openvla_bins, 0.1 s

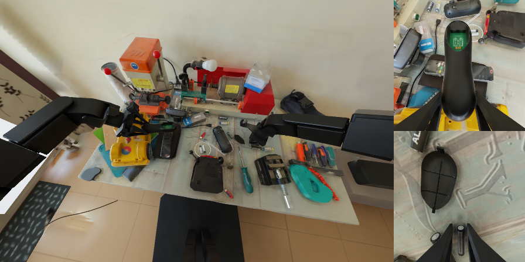R 283 51 641, -9 45 89, 54 -73 43, 18. L -205 -10 503, 68 30 67, 10 87 -49, 41. Base. Camera 594, 1 -49 -87

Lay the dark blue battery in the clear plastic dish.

129 128 128 128 129 128 48 128 128 128 128 128 128 79 128 128 128
